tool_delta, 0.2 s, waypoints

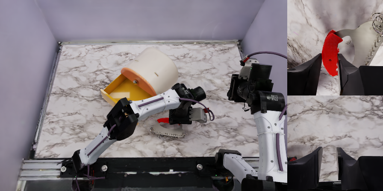R 363 716 417, 4 72 69, 100 0 -6, 26. L 139 902 376, 14 99 -3, -11 -1 -99, 30. Camera 965, 0 87 49, 100 0 0

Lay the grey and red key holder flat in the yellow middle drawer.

R500500500500500500501 L498505496501499496470
